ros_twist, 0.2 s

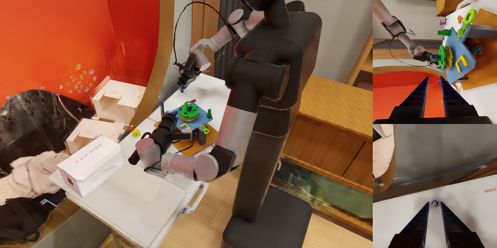R 526 -244 27, 49 -10 -87, -20 -98 0, 32. L 317 131 188, 17 -98 -12, -6 11 -99, 33. Camera -172 843 942, 38 -62 -68, -85 -53 0

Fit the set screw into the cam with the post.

right_twist: {linear: {x: 0.000, y: 0.000, z: -0.002}, angular: {x: 0.00, y: 0.00, z: 0.00}}
right_gripper: {position: 0.027}
left_twist: {linear: {x: 0.000, y: 0.000, z: 0.000}, angular: {x: 0.00, y: 0.00, z: 0.00}}
left_gripper: {position: 0.032}
